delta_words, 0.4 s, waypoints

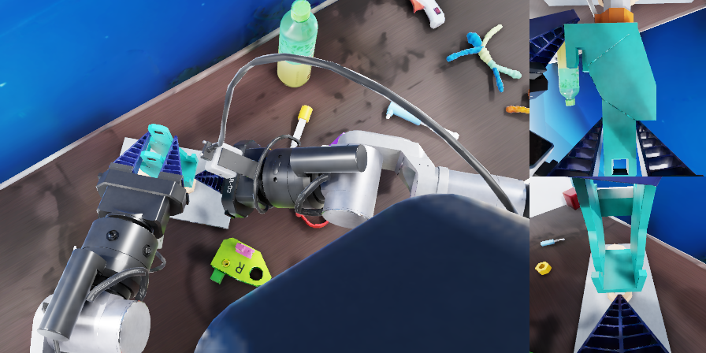R -109 811 245, -85 50 16, 18 0 98, 0. L -152 700 268, 18 35 92, -98 0 19, 39. Camera 878, 0 96 29, 100 0 0

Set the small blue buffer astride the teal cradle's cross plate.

R right 51 up 14 near 6 tipnear 1 open 41 L left 4 up 8 near 19 tipaway 0 open 1
